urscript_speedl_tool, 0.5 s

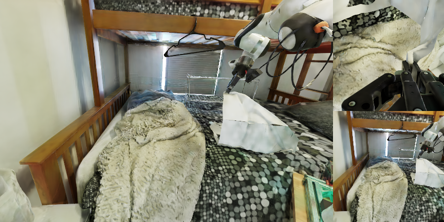R 371 175 848, -49 80 -34, -13 -45 -88, 9. Camera 480, 1 35 94, 100 -4 0

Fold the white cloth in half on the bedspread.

speedl(in_tool([0.002, -0.125, 0.007, 0.13, 0.00, -0.06]), a=5)
rq_move(255)
